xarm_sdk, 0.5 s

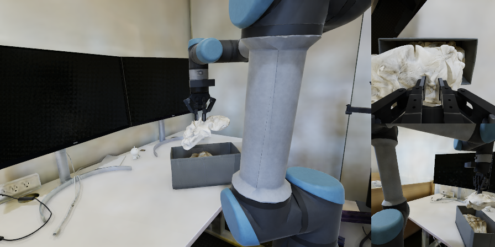R 384 -250 271, 0 0 -100, 84 54 0, 18. Camera 54 494 441, 46 -86 -23, -89 -46 -5
arm.set_servo_cartesian([383.5, -249.9, 270.9, 179.9, -0.2, 122.8])
arm.set_gripper_position(180)

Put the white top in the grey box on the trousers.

arm.set_servo_cartesian([384.2, -250.7, 234.7, 179.9, 0.2, 123.0])
arm.set_gripper_position(1)
